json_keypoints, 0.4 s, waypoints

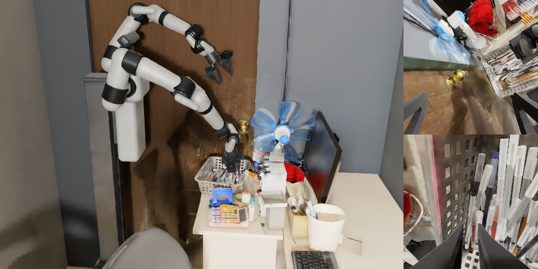R 469 25 76, 26 17 -95, -97 4 -26, 15. L 399 144 492, 56 -1 -83, -52 -78 -34, 89. Camera 497 -1751 909, -10 93 -34, 99 11 0
{"right": {"points": [437.1, 4.2, 190.0, 485.4, 23.9, 80.5, 451.7, 25.2, 71.5]}, "left": {"points": [331.3, 145.8, 591.8, 370.2, 101.5, 473.8, 427.2, 187.1, 511.1]}}

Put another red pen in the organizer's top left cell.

{"right": {"points": [442.3, 4.7, 159.0, 489.9, 25.3, 49.4, 456.6, 26.3, 40.6]}, "left": {"points": [331.3, 145.8, 591.8, 370.2, 101.5, 473.9, 427.1, 187.0, 511.2]}}
